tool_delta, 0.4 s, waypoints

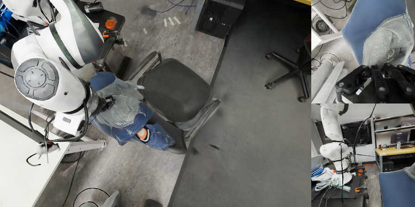R -201 596 97, -1 100 1, 91 1 41, 14. Camera 930, -1 98 20, 100 1 0

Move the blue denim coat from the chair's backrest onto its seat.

R497501456499498502487
